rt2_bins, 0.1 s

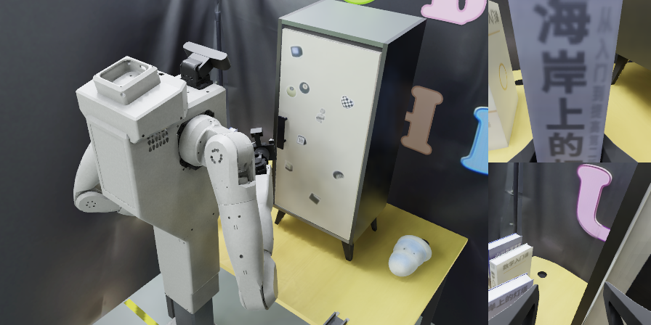R 406 -35 480, 84 54 -8, 54 -81 22, 55. L 409 169 137, 99 -14 -1, -14 -99 0, 34. Camera -845 -986 1461, 63 53 -56, 64 -77 0

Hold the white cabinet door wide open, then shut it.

0 126 117 132 135 138 115 98 128 128 128 128 128 128 255
